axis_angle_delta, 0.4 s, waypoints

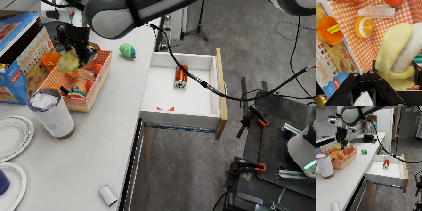R 822 131 356, 36 6 -93, -92 18 -34, 52. Camera 341 538 809, 26 -58 -77, -91 -40 0

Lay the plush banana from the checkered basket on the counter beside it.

position: 1.1 -16.7 3.1; rotation: -0.03 0.07 -1.00 9.4; gripper: 1.3
